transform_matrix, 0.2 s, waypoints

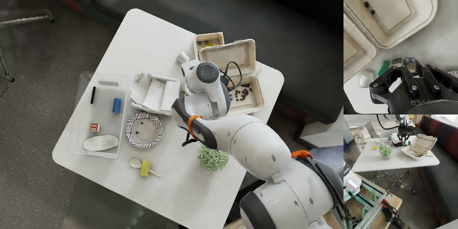R 643 -15 67, 8 6 -99, -60 80 0, 29. Camera 419 194 1244, 16 -9 -98, -48 -88 0
matrix: -0.794 -0.602 0.081 0.643 -0.600 0.798 0.059 -0.015 -0.101 -0.001 -0.995 0.067; gripper: 0.029

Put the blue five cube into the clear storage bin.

matrix: -0.803 -0.590 0.085 0.633 -0.587 0.807 0.067 -0.001 -0.108 0.004 -0.994 0.155; gripper: 0.000
